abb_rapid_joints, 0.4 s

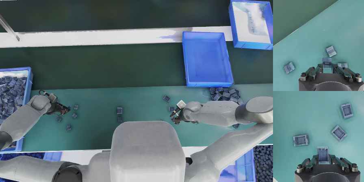R joints 67 38 -143 120 101 -24 8, 343 -276 50, 14 13 -98, 66 -75 -1, 28. L joints 138 14 -74 -92 -63 33 22, 439 418 47, 27 -20 -94, -61 -79 -1, 23. Camera -16 -14 1302, 41 -2 -91, -3 -100 0
T_ROB_R: MoveAbsJ [67.2,37.6,-143.4,120.3,101.3,-24.0,8.2], vmax, fine, tool0;
T_ROB_R: g_MoveTo 28.0;
T_ROB_L: MoveAbsJ [138.3,14.1,-74.4,-91.9,-63.0,32.7,22.2], vmax, fine, tool0;
T_ROB_L: g_MoveTo 22.9;

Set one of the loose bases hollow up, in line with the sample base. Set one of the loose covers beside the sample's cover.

T_ROB_R: MoveAbsJ [61.8,53.6,-139.1,112.6,73.3,-16.3,-14.8], vmax, fine, tool0;
T_ROB_R: g_MoveTo 0.0;
T_ROB_L: MoveAbsJ [140.5,15.6,-75.5,-107.8,-89.5,36.8,-10.1], vmax, fine, tool0;
T_ROB_L: g_MoveTo 0.0;
